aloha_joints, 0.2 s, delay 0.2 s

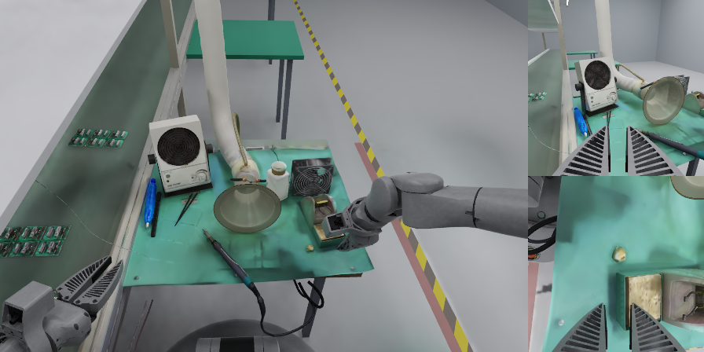R joints 27 -62 -137 -111 18 -28 35, 579 -272 48, 37 9 -93, 91 20 38, 30. L joints 133 -3 -31 -158 -12 34 -40, 410 244 203, 91 -32 -27, -34 -94 0, 20. Camera 14 -24 816, 73 -5 -68, -4 -100 3
[2.315, -0.053, -0.549, -2.766, -0.216, 0.598, -0.702, 0.17, 0.480, -1.089, -2.385, -1.936, 0.308, -0.484, 0.605, 0.25]

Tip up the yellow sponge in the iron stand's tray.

[2.307, -0.052, -0.536, -2.760, -0.204, 0.598, -0.698, 0.18, 0.477, -1.085, -2.391, -1.932, 0.298, -0.480, 0.605, 0.25]
